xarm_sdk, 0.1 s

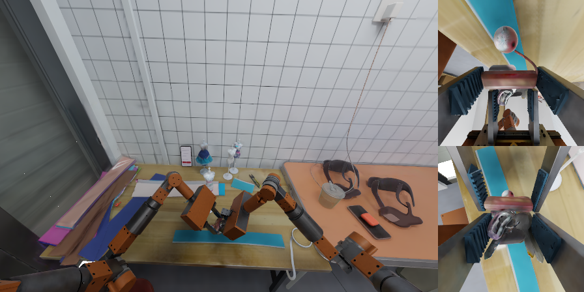R 401 -34 107, 15 42 -89, 95 -32 0, 47. L 409 1 93, -22 -62 -75, 94 -34 0, 62. Base. Camera 56 -1 739, 83 0 -56, 0 -100 2
right.set_servo_cartesian([401.1, -34.4, 106.9, 179.9, -26.6, 71.1])
right.set_gripper_position(455)
left.set_servo_cartesian([409.4, 0.8, 92.8, 179.8, 41.0, 69.8])
left.set_gripper_position(597)
base.move(0.0, 0.0, 0.0)

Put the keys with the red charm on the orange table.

right.set_gripper_position(350)
left.set_servo_cartesian([410.5, 2.3, 92.5, 179.9, 41.2, 69.8])
left.set_gripper_position(494)
